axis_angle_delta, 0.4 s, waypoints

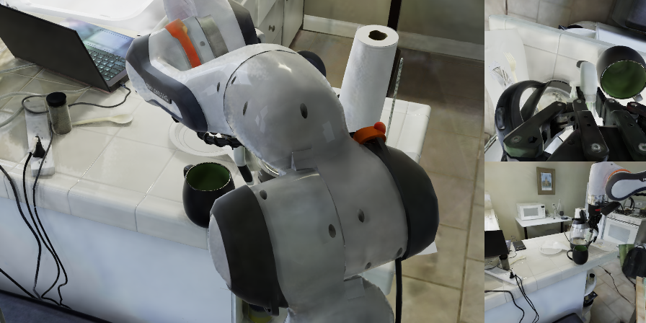R 460 13 221, 7 -24 -97, 28 94 -21, 18. Camera -490 173 967, 76 -13 -64, -17 -99 0

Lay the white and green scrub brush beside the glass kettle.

position: -1.5 -2.6 -5.5; rotation: -0.59 -0.20 0.78 31.8; gripper: 0.0
